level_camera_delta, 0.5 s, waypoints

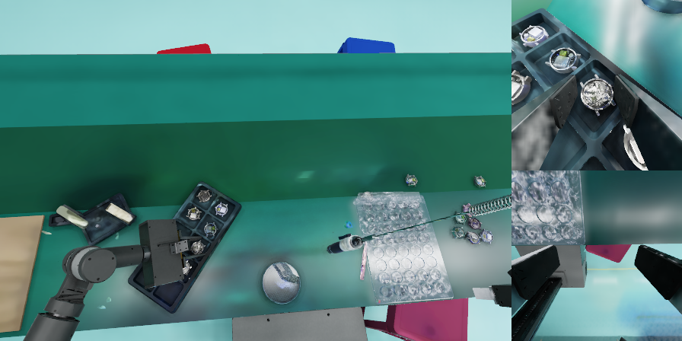R 656 693 -42, 0 100 -3, 100 0 6, 86. L -121 800 74, 65 74 17, 25 1 -97, 41. Camera 821, 6 93 37, 100 -6 0

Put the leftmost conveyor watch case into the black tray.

R490502515504500500473 L500490500500500500499
